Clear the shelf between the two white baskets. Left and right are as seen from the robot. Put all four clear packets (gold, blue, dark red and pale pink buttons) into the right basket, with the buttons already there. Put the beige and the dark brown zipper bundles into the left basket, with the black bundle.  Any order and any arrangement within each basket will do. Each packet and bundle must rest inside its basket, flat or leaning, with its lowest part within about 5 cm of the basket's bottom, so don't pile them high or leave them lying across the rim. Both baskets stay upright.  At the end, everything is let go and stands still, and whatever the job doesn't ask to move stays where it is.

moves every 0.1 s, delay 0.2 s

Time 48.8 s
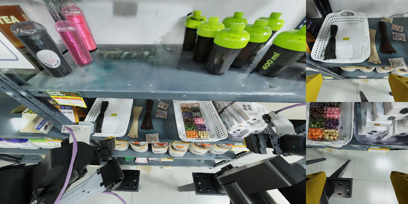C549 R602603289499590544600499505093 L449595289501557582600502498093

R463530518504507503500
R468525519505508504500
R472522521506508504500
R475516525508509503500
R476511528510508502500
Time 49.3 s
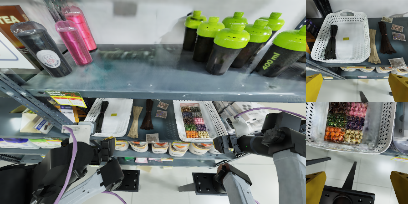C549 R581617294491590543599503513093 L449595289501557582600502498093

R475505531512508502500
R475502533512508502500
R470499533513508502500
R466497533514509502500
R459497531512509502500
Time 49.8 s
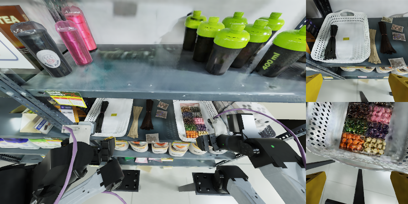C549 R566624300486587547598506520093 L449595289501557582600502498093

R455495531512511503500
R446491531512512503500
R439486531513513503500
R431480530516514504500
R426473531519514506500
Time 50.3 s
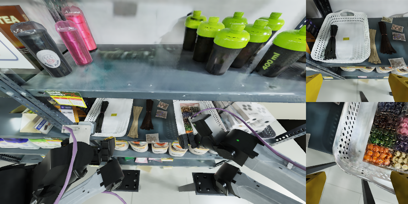C549 R546629304486587548597501525093 L449595289501557582600502497093

R427481525519515507500
R429490520518516507500
R435506513515516506500
R439515508514515507500
R449514507514513508500
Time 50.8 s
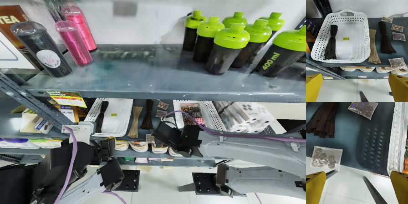C549 R518632308494582556598494520093 L449595289501557582600502497093

R457510507513512508500
R472498510512510508500
R482491511510507507500
R491487510508505506500
R493488509507504504500
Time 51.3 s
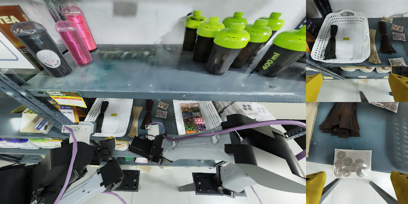C549 R503641307498578563599494511093 L449595289501557582600502497093

R493489508506503503500
R494489507506503503500
R494491506505502502500
R497495504504501501500
R498498501
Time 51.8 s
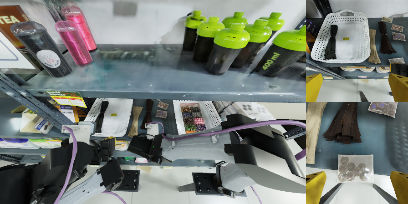C549 R501639309497575566600497507093 L449595289501557582600502497093

hold
hold
hold
hold
hold
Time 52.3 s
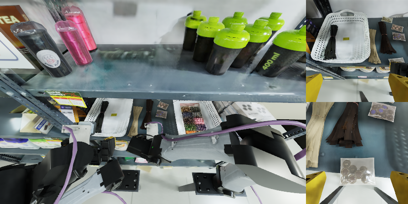C549 R500638309497573568600498506093 L449595289501557582600502497093

hold
R499506507502500499500
R497512514505501498500
R498518515506501497500
R500520513505500497500
R501517511504500499500
R504516508503500499500
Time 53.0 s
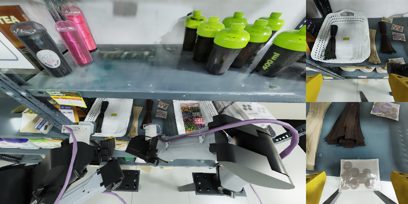C549 R499643311498571571600496506093 L449595289501557582600502497093

R508518506
R511520504501501496500
R512520503500501496500
R512521502499500496500
R512521499497500496495
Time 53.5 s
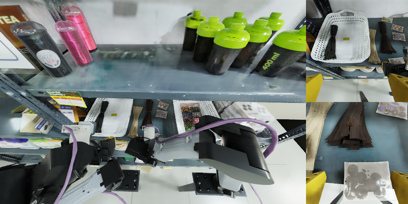C549 R496646313497567574600498506093 L449595289501557582600502497093

R513520498495499496495
R512520496494499497495
R512520495493499497495
R511520495493499498495
R511520495492499498495
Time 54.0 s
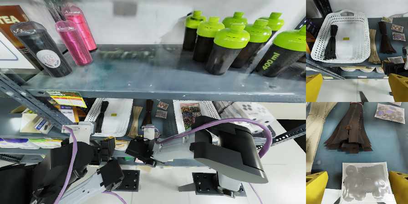C549 R497647314499564577600496505087 L449595289501557582600502497093

R510520495492499498495
R510519495493499498495
R509519495492499498495
R508519494492499498495
R508519494492499498495
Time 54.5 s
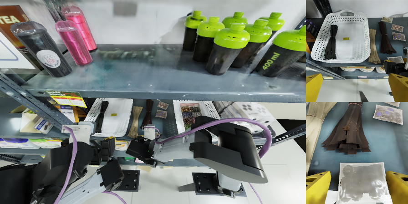C549 R498647315499563578600496504078 L449595289501557582600502497093

R507519494492499498495
R507519493492499498495
R507519493491498498495
R506519493491498498495
R506519492491498499495
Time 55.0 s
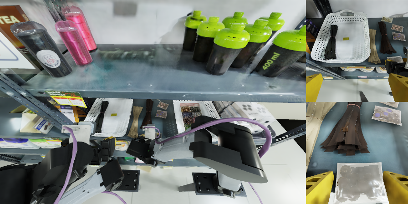C549 R498647315500562578600495504069 L449595289501557582600502497093

R506519492491498498495
R507519492491498498495
R508519492491498498495
R508519492491498497495
R509520492491499497495
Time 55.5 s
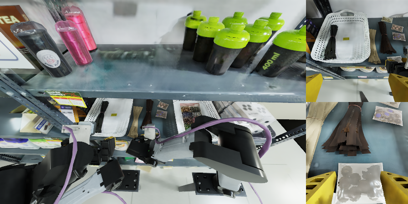C549 R497646315499562578600497504062 L449595289501557582600502497093

R510520492491499497495
R510520492491499496495
R511520491491499496495
R512521491491499496495
R512521491491499495495
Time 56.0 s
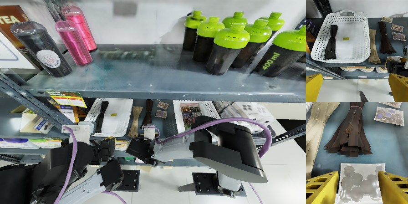C549 R497646316498562579600498504054 L449595289501557582600502497093

R512521491490499495495
R513521491490499495495
R513520491491499495495
R512520491491499495495
R513520491491499495495
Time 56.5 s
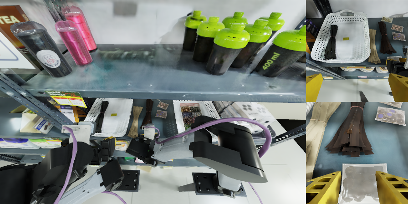C549 R496646316497562579600499504047 L449595289501557582600502497093

R513520491491499495495
R513520491491499495495
R514520491491499494495
R515521491491499494495
R515521491491499494495
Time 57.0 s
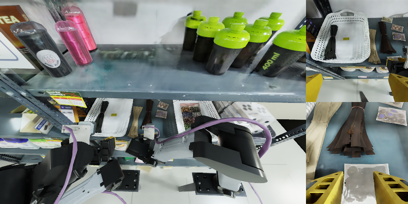C549 R496646316496562579600500504039 L449595289501557582600502497093

R515521491491499494495
R515521491491499493495
R516521491491499493495
R516521491491499493495
R516521491491499493495
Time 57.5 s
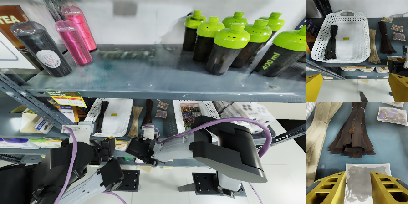C549 R495646316496562579600501505031 L449595289501557582600502497093

R515521491491499493495
R515511491491499493495
R515501491491499493495
R515489491491499493495
R515477491491499494495
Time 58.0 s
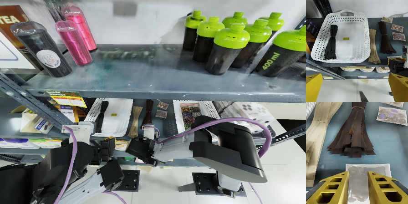C549 R496646316496562579600501504023 L449595289501557582600502497093

R513479493492499495495
R509482496495500497495
R506487499497501498495
R506490500498501499495
R504489501499501500495
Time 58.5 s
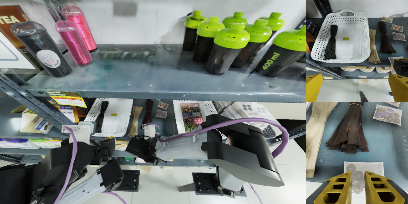C549 R498643313498567574600496507014 L449595289501557582600502497093

R503489501499501500495
R502489502500501501495
R501491502
R501495501
hold
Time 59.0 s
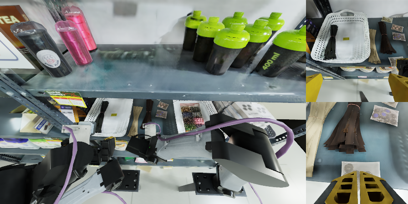C549 R499641313499568573600495506000 L449595289501557582600502497093

hold
hold
hold
R499500500500500500540
R499500500500500500540
R500500500500500500540
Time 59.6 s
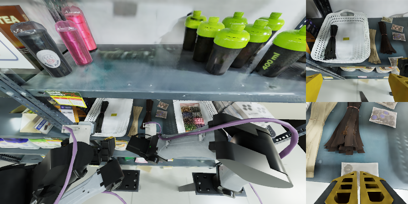C549 R499640313499568573600495506009 L449595289501557582600502497093

R500501500500500500540
R500501500500500500540
R500501500500500500524
R500501500500500500509
hold
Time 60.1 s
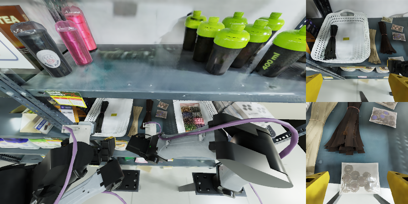C549 R499640313499568573600495506087 L449595289501557582600502497093

hold
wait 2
R504511499500502500500
R507522499500504500500
R508527499500504499500
R508532499500503498500
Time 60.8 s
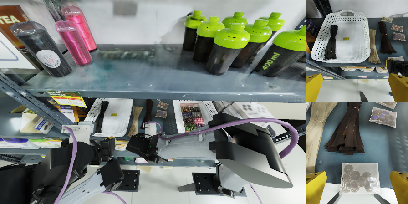C549 R499640313499568573600496505092 L449595289501557582600502497093

R508530499
R506527500
R505523500
R505522500
R507521499
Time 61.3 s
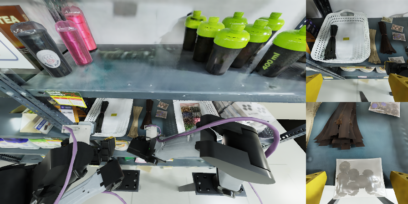C549 R500647313501569573600497502092 L449595289501557582600502497093

R510520498499500496500
R512519497499499495500
R512519496498499494500
R512519496498499494500
R512519496498499494500
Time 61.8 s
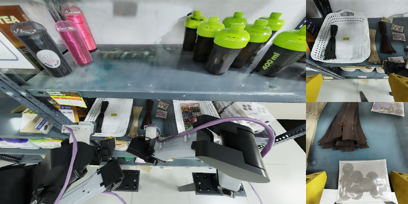C549 R498648314499567574600500501092 L449595289501557582600502497093

R512519495497499494500
R511519495497499494500
R511519494496499494500
R511519494496499494500
R511519494496499492500
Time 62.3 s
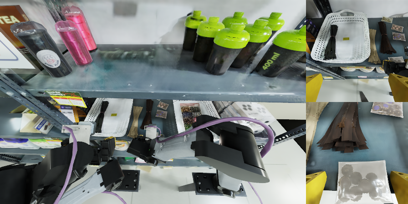C549 R498648314499566575600500501092 L449595289501557582600502497093

R511519494496499489500
R510518494495499490500
R510518493495498490500
R511518491494498490500
R510518491494498490500
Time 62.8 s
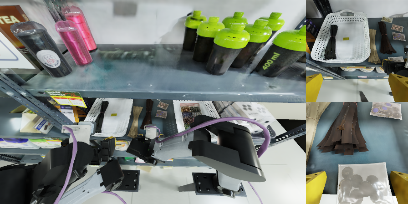C549 R498648315500564577600500500092 L449595289501557582600502497093

R511518491494498490500
R511519491493498490500
R511519491493497490500
R511518491493497490500
R511519491493497490495
R511518491493497490495
R511518491493497490495
R511518491493497490495
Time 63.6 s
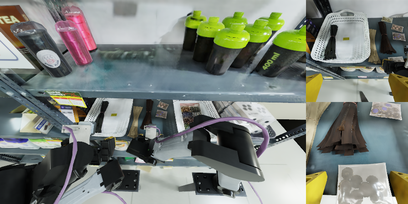C549 R498648316500564577600500499089 L449595289501557582600502497093

R511518490493497490495
R511519490493497490495
R511519490493497490495
R511518491493497490495
R511518490493497490495
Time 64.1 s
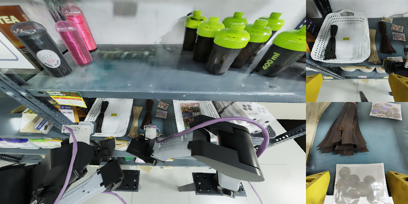C549 R498648316500564577600500499081 L449595289501557582600502497093

R511519490493497490495
R511519490493497490495
R511519490493497490495
R511519490493497490495
R511518490493497490495
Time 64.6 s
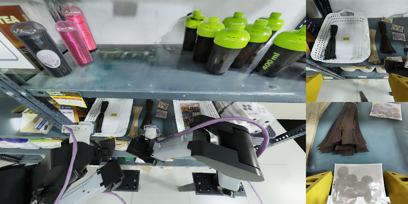C549 R498648316500564577600500499074 L449595289501557582600502497093

R510507491494497492508
R509495492494498494500
R508482493495498496500
R506468495495498499500
R503470497497498500500
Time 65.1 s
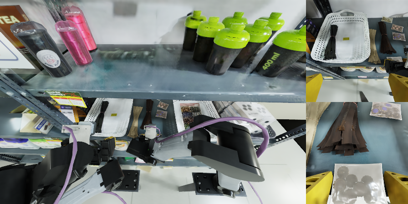C549 R499648315501565576600499499073 L449595289501557582600502497093

R499473500
R497482501
R496485502
R495485502
R495484503
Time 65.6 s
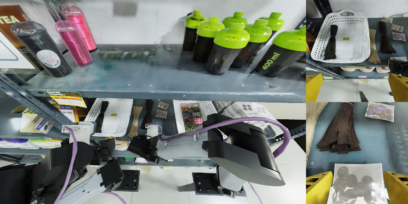C549 R501644314501568573600498500073 L449595289501557582600502497093

R495485503
R496487502
R498493502
hold
hold
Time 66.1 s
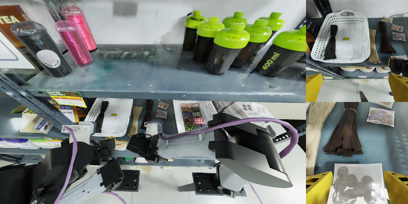C549 R500640314500568574600499501073 L449595289501557582600502497093

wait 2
R510490510
R519480519501498500500
R532467529502496500500
R540464532502493499500
R543468533503490499500
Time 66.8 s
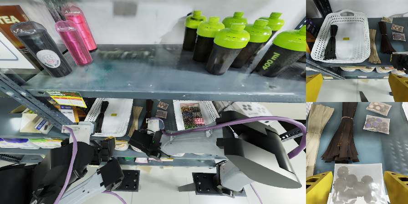C549 R503635319501567575600499500073 L449595289501557582600502497093

R542473533503488500500
R545486531502487500500
R545495530502486502500
R545502528502486503500
R544503528503485505500
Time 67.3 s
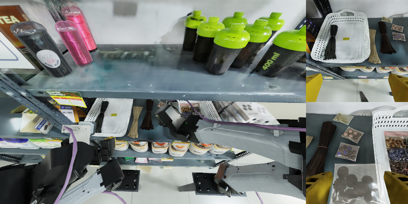C549 R528622333500564576600498501073 L449595289501557582600502497093

R542501528503483506500
R542499528503482506500
R527518524500478504500
R512537520497475501500
R493549513495474501500
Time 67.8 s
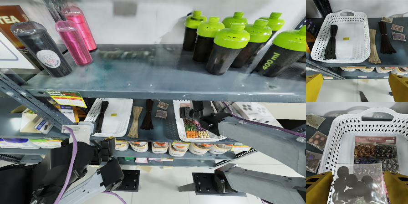C549 R557624344498568574600499503073 L449595289501557582600502497093

R484548507496477501500
R482530506501482503500
R483518508505486504500
R486509508506490504500
R488505506505493504500
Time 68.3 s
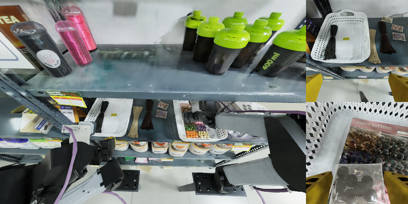C549 R561640347487576563598499521073 L449595289501557582600502497093

R489502504505494504500
R490502503504495504500
R490503502503496504500
R491504502503496505500
R492503502503497504500
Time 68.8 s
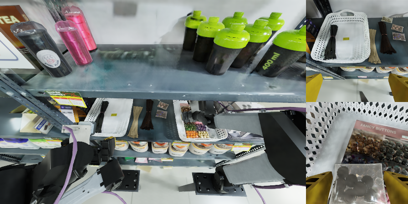C549 R560641348484575565597498526073 L449595289501557582600502497093

R494500503503497503500
R497497504503499502500
R498497503
hold
hold
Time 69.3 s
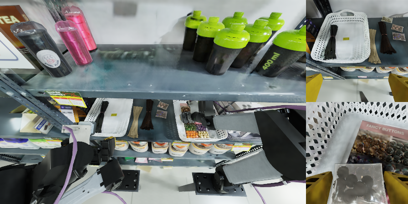C549 R558642348479573565596501529073 L449595289501557582600502497093

hold
hold
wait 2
R501501499499500500514 L503491497503504494460
R501501499499500499511 L506482493505508488460
R501501499499500500506 L517478487502516480460
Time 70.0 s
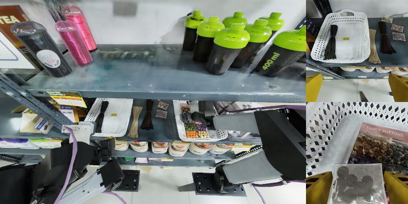C549 R558642349479572566596501529076 L449595289501557582600502497084

L528477482498522475466
R501485499502500500500 L538493496489513490476
R501470499504500501500 L545508512482503505493
R503451492508500503500 L548520524479494517500
R505436486512500504500 L549526530479490520500
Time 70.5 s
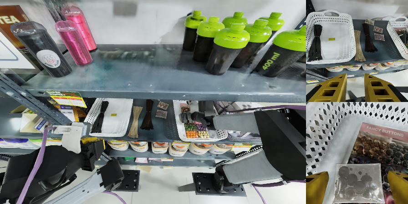C549 R558642348479572566596501529085 L455591286521558578598487484021

R506443482511499504500 L545530531485488516500
R505462477507499504500 L541530532491485512500
R502489480 L548532537498487505500
R500503485497498501500 L555532542504488499500
R499504491497498501500 L553533544509492495500
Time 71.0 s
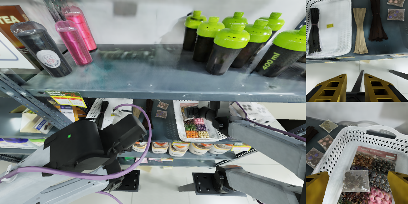C549 R560620346476558578596501529085 L473602297492581559599515494021

R499501494 L548532545513494493500
R499499495 L536529544514498492500
R499498496 L527525544514499491500
R500497497 L517519546513501492500
R500497498 L513516548511504493500
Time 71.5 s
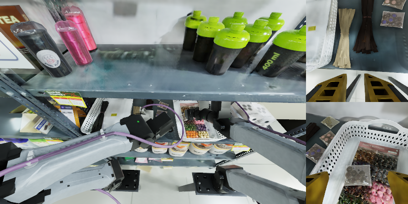C549 R560621343475560576596503529085 L490618311487578561599516501021

R500498499 L509515550510506494500
L509516550509508493500
L508517550508510493500
L508516550508512492500
L509511544508512492500
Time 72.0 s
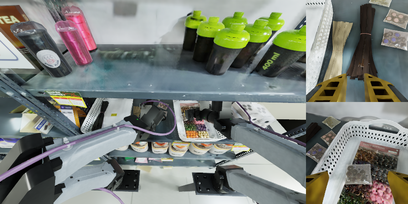C549 R560621342474560576595503530085 L490627328490573568599509504021

L510507538508512492500
L513501525507511494500
L512498515505508496500
L511498507503507497500
L508500504502505498500
